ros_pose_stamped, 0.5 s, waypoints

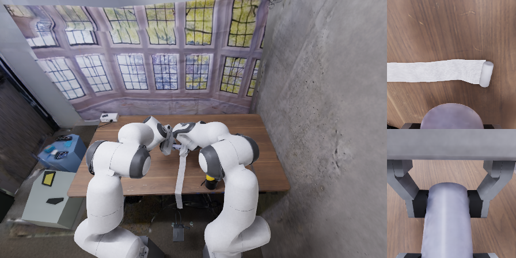R 561 -21 154, 9 52 -85, 99 -17 0, 32. L 569 26 152, -9 -52 -85, 99 -17 0, 31. Camera -127 -64 1117, 66 -4 -75, -5 -100 1
right_pose: {position: {x: 0.5613, y: -0.0212, z: 0.1537}, orientation: {x: -0.736, y: -0.619, z: -0.210, w: 0.177}}
right_gripper: {position: 0.0318}
left_pose: {position: {x: 0.5691, y: 0.0257, z: 0.1519}, orientation: {x: 0.734, y: 0.621, z: -0.210, w: 0.176}}
left_gripper: {position: 0.0310}

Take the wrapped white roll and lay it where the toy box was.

right_pose: {position: {x: 0.5612, y: -0.0216, z: 0.1532}, orientation: {x: -0.734, y: -0.622, z: -0.209, w: 0.177}}
right_gripper: {position: 0.0696}
left_pose: {position: {x: 0.5692, y: 0.0260, z: 0.1524}, orientation: {x: 0.736, y: 0.619, z: -0.211, w: 0.177}}
left_gripper: {position: 0.0258}
